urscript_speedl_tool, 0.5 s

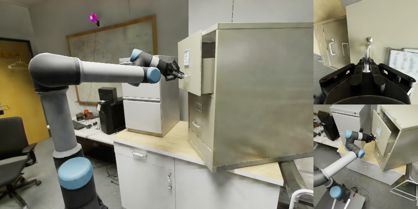R 139 52 914, 90 43 13, 42 -91 6, 12. Camera 592, -1 24 97, 100 5 0

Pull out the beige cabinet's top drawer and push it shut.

speedl(in_tool([0.000, 0.021, 0.046, 0.00, 0.00, 0.00]), a=5)
rq_move(255)
